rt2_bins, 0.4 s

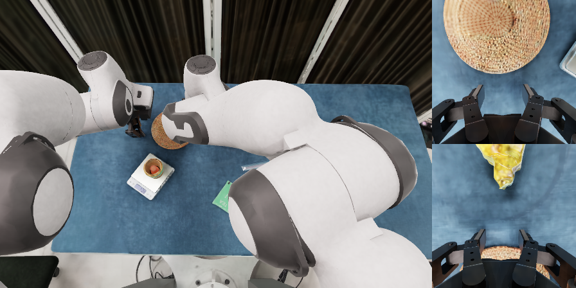R 589 24 17, 0 6 -100, -100 3 0, 46. L 584 221 35, -1 -9 -100, -100 3 1, 54. Camera 176 -30 851, 38 0 -92, 0 -100 0

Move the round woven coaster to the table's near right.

0 128 127 123 128 129 128 118 128 128 123 128 128 128 94
